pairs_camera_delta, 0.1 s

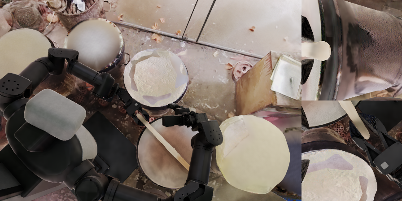R 94 64 1093, -39 -8 92, -3 -99 -10, 47. L -31 130 1209, 54 70 47, 72 -67 17, 27. Camera 1262, 0 -25 -97

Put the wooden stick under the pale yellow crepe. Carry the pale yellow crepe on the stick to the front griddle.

R: position x=+1 y=+2 z=-2 rotation rx=-0.4 ry=-0.1 rz=+0.0 grip=+1 | L: position x=-1 y=+3 z=+6 rotation rx=-0.1 ry=-0.1 rz=+0.2 grip=-27
